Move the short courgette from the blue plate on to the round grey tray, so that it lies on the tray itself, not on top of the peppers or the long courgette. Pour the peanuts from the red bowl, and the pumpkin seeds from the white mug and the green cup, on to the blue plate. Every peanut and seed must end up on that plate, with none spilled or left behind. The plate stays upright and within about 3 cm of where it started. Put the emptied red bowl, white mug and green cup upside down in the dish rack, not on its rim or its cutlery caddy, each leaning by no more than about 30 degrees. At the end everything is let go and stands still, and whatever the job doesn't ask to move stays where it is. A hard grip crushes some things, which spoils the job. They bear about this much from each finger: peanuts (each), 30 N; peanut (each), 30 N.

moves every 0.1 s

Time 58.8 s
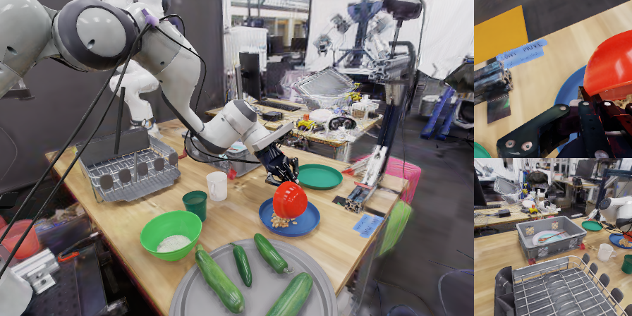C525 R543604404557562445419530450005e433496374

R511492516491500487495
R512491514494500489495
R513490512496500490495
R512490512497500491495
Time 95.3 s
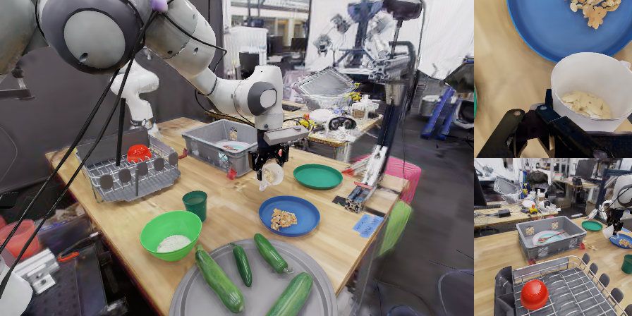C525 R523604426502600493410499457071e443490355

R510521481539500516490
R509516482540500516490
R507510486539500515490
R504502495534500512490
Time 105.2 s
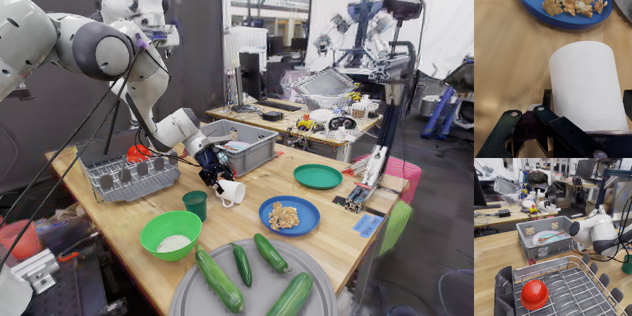C525 R489618430555561443444476421072e422497384

R500500499500500500460
R499500499500500500460
R499500500500500500460
R499500500500500500460
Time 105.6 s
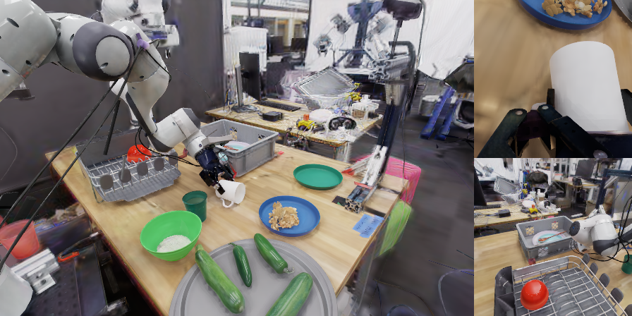C525 R489618430555561443444476421069e422497384

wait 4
R499496500
R499491500
R496473501
R493456501
R483434505
R474419507
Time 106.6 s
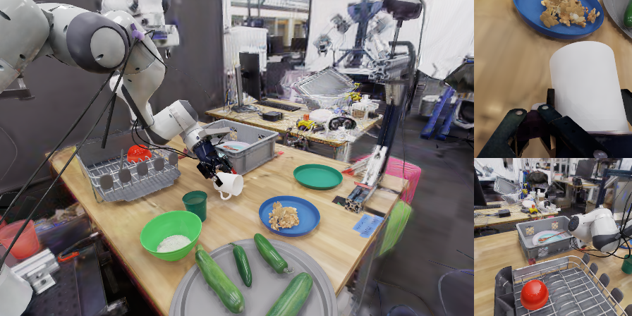C525 R488611431556560443443477421069e421493383

R457416511500500503490
R445420514501499504490
R433433518505500507490
R426444521508501510490
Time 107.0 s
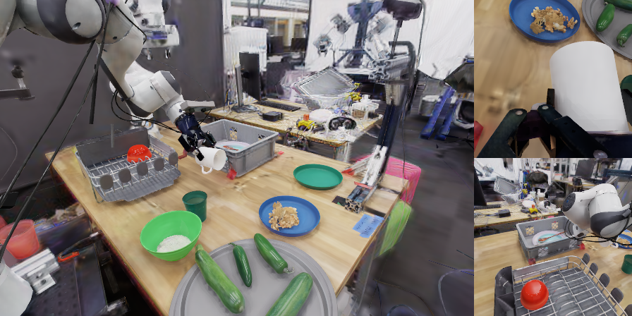C525 R471587439552565445443479421069e413478378

R421456523513503515490
R420464525518505518490
R419473526521506519490
R420480528523506519490
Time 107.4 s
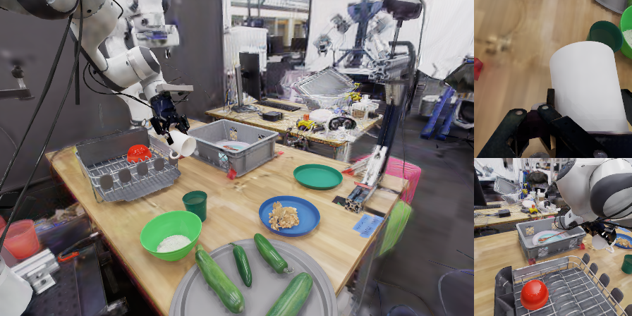C525 R444576448537581455442482420069e407469372

R420487529524507519490
R418492530524507519490
R418496532525508519490
R418498532525508519490
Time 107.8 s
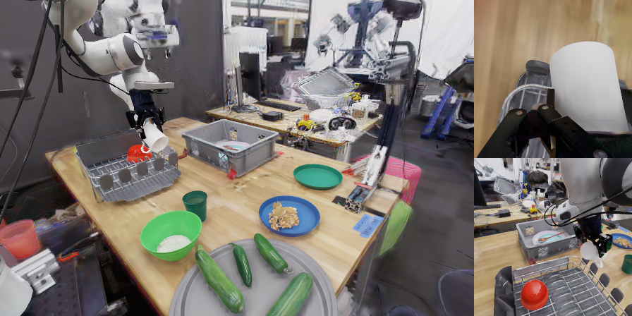C525 R417575458516595474440488421069e403462366

R419501533525508520490
R419503533525508520490
R421507534527509521490
R422510534528510522490
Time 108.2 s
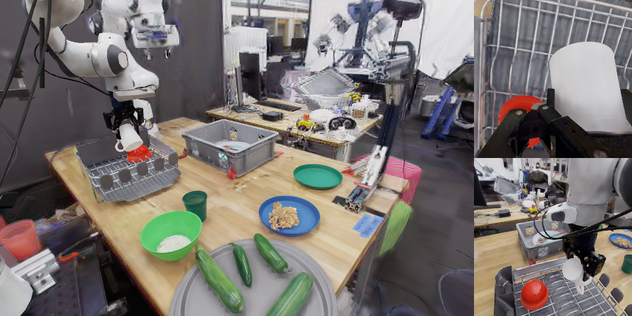C525 R389578469492600498436493423069e402460363

R426514533531511524490
R430518533533512526490
R444521529534512527490
R456524526533511528490
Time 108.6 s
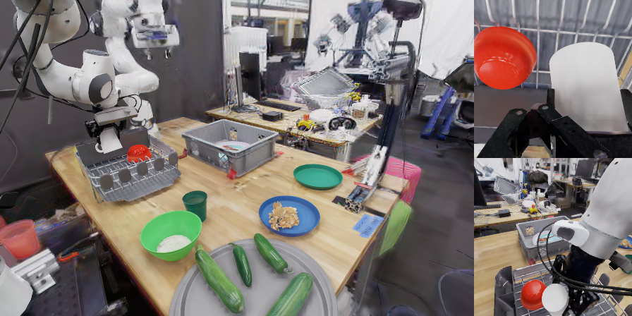C525 R368583476472592526430499429069e404461363

R476519521527508523490
R490514519521506518490
R500505518514504511490
R504499518509502506490
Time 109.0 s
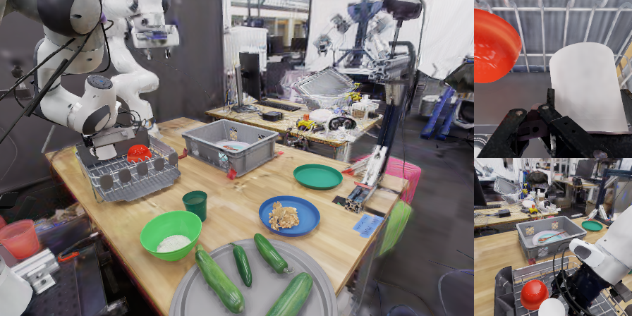C525 R360590478457577547424498435068e419473368

R505494516506501502490
R506492515505500500490
R508492514505500499490
R510494514505500499490
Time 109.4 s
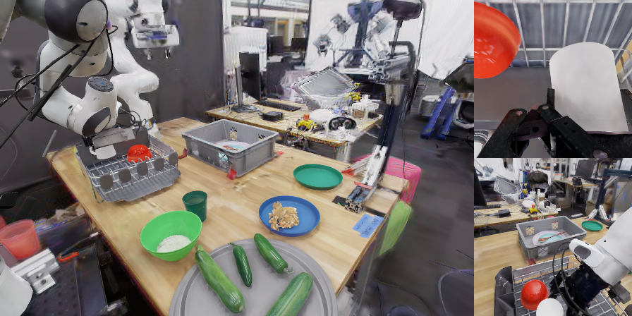C525 R359589479456575549424498435068e421474368

R509497511504500499490
R506499507
R503501504
R500502501
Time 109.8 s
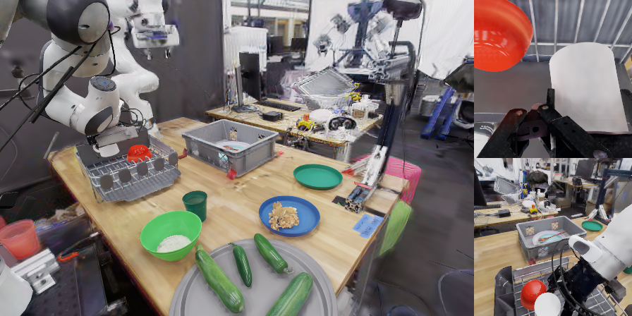C525 R361588481457574551424501435068e422475368

hold
hold
hold
hold
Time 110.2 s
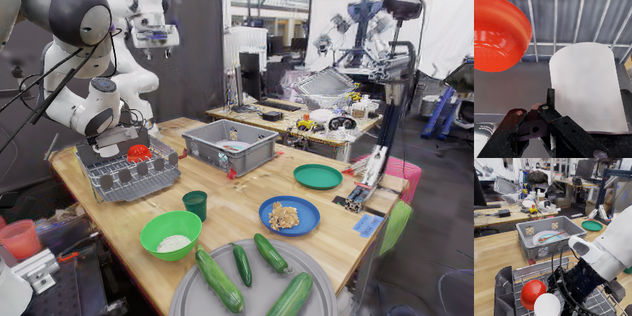C525 R361588482456574551424500435068e422476368

hold
R500503500
R499506501
R498515503
R496523504
R494530506
R493534506
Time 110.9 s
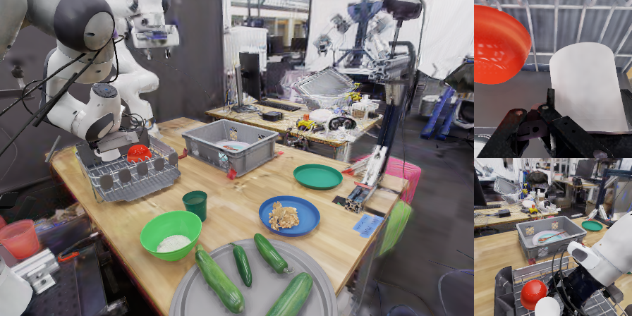C525 R361594481457575551424500435068e422479371

R494531506
R496527506
R498521505
R499516505
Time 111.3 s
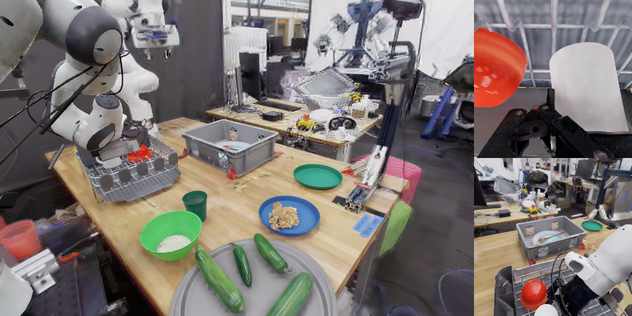C525 R360601482457574551424500435068e422484376

R499510504
R498507504
R498504503
R498504502
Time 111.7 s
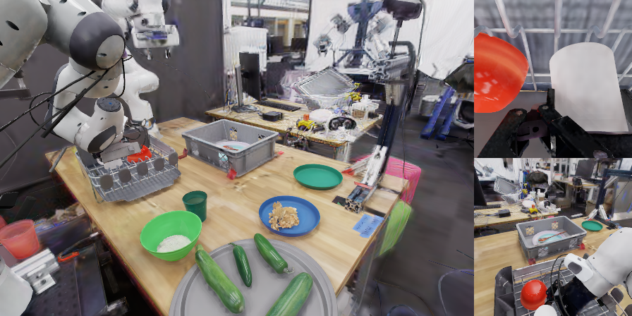C525 R360603483456574551424500435068e423486377

R498504501500500499520
R498504501500500499520
R498504501500500499520
R499502501500500500513
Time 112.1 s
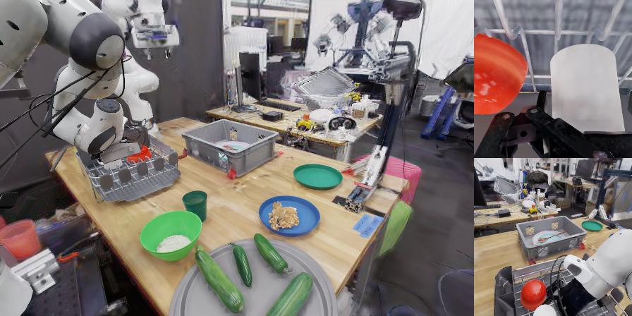C525 R360604483457574551424501435086e422486377

R499500501
hold
hold
hold
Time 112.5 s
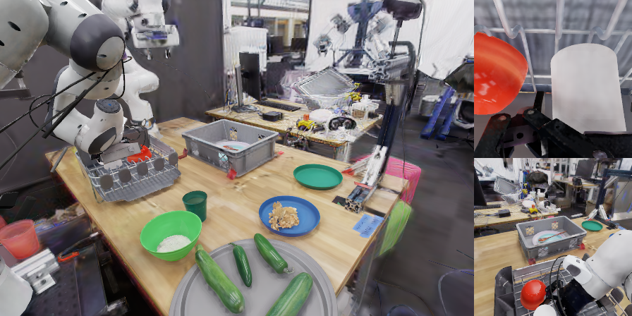C525 R360604483457574551424501435088e422486378

hold
hold
hold
hold
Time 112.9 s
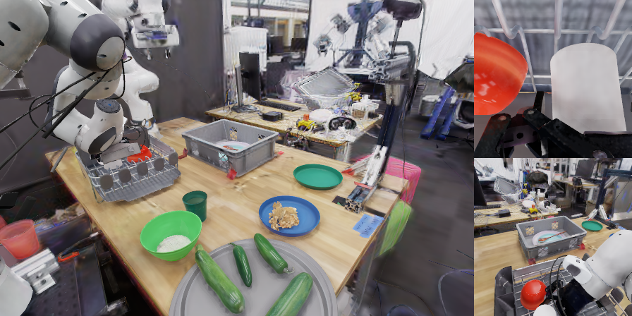C525 R360604483457574551424501435088e422486378

R501495498
R502491497
R504481495
R505472493
R505471490
R505475486
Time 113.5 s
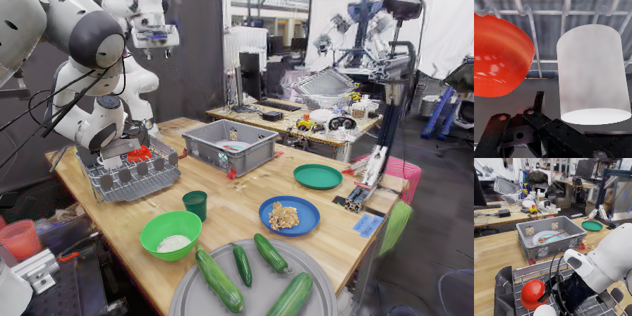C525 R361599485456572554423501436088e424485376

R506480483497498498500
R508482481496498498500
R520475475496498498500
R532468469497499498500
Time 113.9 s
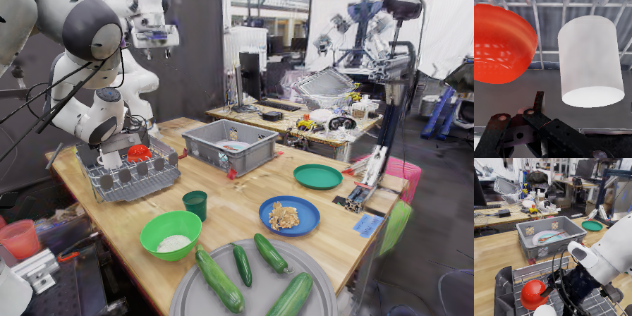C525 R363592483456572554423501436088e426480369

R551467459494501498500
R564470450492502498500
R573478444482509500500
R575485441475515502500
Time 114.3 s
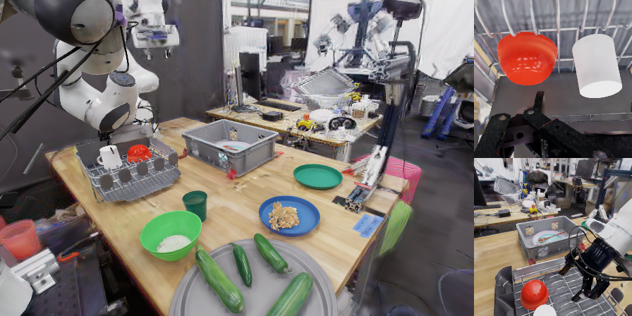C525 R383583473457575550420494441088e432473352

R574491442466523504500
R571494444460528506500
R570496446456531506500
R571495451456531505500
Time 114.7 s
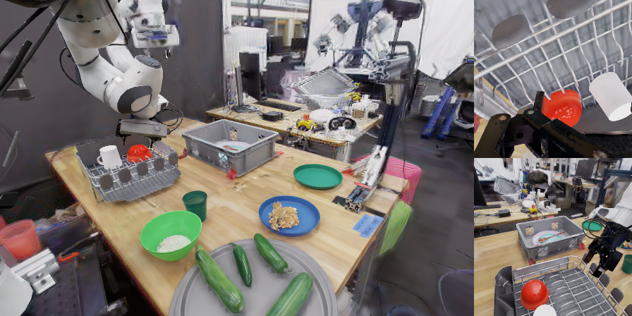C525 R403583459460585533410471467088e429465340

R573494454457531505500
R574495456458532506500
R572496458459532507500
R569497461460532509500
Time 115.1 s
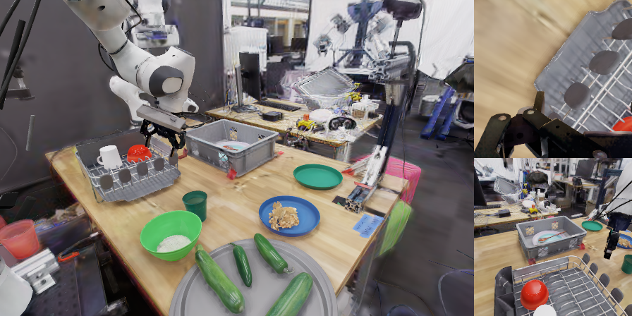C525 R430584441461592504410461520088e424462342

R568500462459532510500
R567504465459533511500
R566510467458534513500
R565516469457535514500
